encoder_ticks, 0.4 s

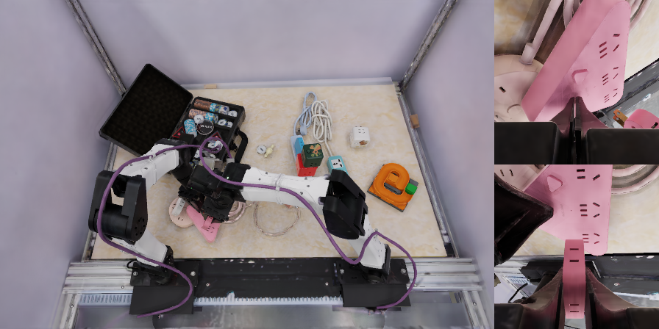R joints 71 121 105 -56 5 92, 142 163 120, 17 28 -95, -36 -88 -32, 16. L joints -14 92 57 -59 21 15, 191 203 69, -18 -34 -92, -43 -82 38, 0. Camera -173 22 982, 49 3 -87, 0 -100 -4
2856,3424,3240,1416,2104,3098,16,1887,3100,2693,1372,2290,2218,0

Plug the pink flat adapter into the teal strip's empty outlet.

2836,3418,3227,1394,2124,3122,0,1887,3126,2670,1436,2229,2244,0
